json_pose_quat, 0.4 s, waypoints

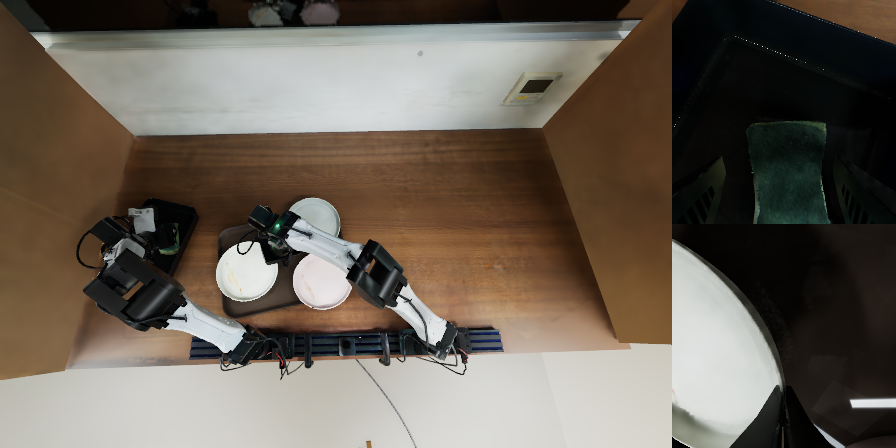R 249 211 46, -11 31 -94, 34 -88 -33, 3. L 346 579 42, 57 11 -81, 17 -99 -1, 69. Camera 21 32 913, 36 -1 -93, -3 -100 0
{"right": {"position": [0.249, 0.211, 0.046], "rotation": [0.166, -0.969, -0.181, 0.028], "gripper": 0.003}, "left": {"position": [0.346, 0.579, 0.042], "rotation": [0.032, -0.948, -0.081, -0.305], "gripper": 0.069}}

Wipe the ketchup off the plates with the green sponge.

{"right": {"position": [0.248, 0.211, 0.046], "rotation": [0.167, -0.969, -0.182, 0.029], "gripper": 0.000}, "left": {"position": [0.341, 0.575, 0.024], "rotation": [0.024, -0.950, -0.089, -0.299], "gripper": 0.070}}
